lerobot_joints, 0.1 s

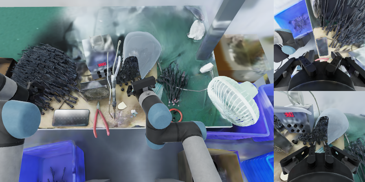R joints -178 -99 129 -173 -75 -11, 517 -38 44, 77 28 -57, 34 -94 0, 26. L joints -184 -108 90 -71 -100 -84, 343 315 156, -4 -17 -98, 98 -17 -1, 85. Camera 142 -37 748, 42 0 -91, -1 -100 0
{"right_j1.pos": -178.2, "right_j2.pos": -99.2, "right_j3.pos": 129.1, "right_j4.pos": -173.4, "right_j5.pos": -75.3, "right_j6.pos": -10.6, "right_grip.pos": 30, "left_j1.pos": -184.3, "left_j2.pos": -108.0, "left_j3.pos": 90.4, "left_j4.pos": -71.0, "left_j5.pos": -100.2, "left_j6.pos": -84.3, "left_grip.pos": 100}

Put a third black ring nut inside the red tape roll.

{"right_j1.pos": -177.9, "right_j2.pos": -98.0, "right_j3.pos": 128.8, "right_j4.pos": -174.5, "right_j5.pos": -75.4, "right_j6.pos": -10.4, "right_grip.pos": 30, "left_j1.pos": -184.3, "left_j2.pos": -108.0, "left_j3.pos": 90.4, "left_j4.pos": -71.0, "left_j5.pos": -100.2, "left_j6.pos": -84.3, "left_grip.pos": 100}
